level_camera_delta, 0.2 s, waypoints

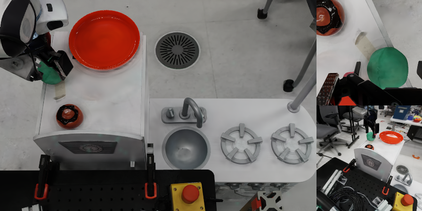R -265 774 459, 1 100 -3, -89 2 45, 88. Camera 808, 0 90 43, 100 0 0

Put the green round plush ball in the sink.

R502506504503499501496
